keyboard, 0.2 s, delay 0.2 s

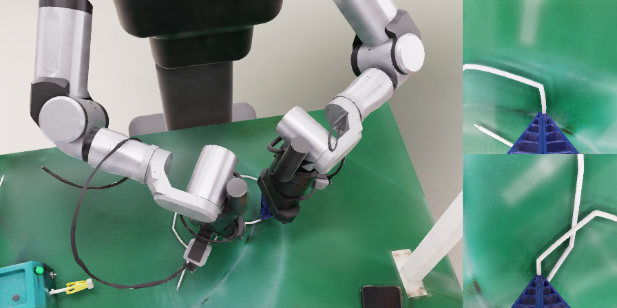R -26 1106 462, 2 100 5, -90 0 44, 3. L 74 1103 497, -21 97 -8, 37 0 -93, 3. Camera 1123, 0 86 51, 100 0 0

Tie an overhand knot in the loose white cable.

R> x3 L> z23
